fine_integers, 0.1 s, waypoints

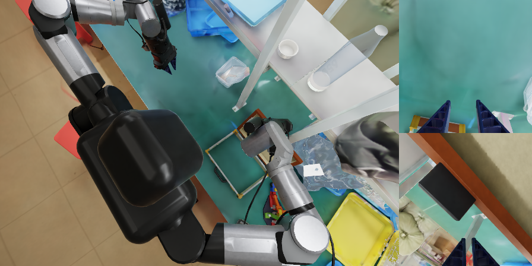R 528 -114 269, 64 0 -77, -58 65 -49, 9. L 298 371 240, 5 -16 -99, 95 33 0, 29. Camera 118 -109 1044, 13 19 -97, 81 -58 0
52831,-11374,26889,-10436,22553,-3817,871,29848,37091,23966,17403,24416,-1527,2856

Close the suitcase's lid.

53216,-11208,25636,-10507,22635,-3749,868,29854,37014,23951,17380,24385,-1482,2924
